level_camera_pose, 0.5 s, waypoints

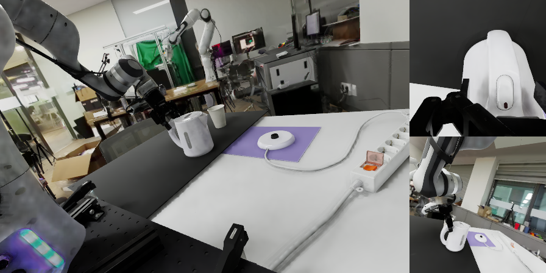R -201 236 868, 37 90 -22, 49 1 87, 79. Camera 379, -10 35 93, 96 28 0
R450559467537590478549501587079

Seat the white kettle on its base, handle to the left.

R449560468536591478550501587025
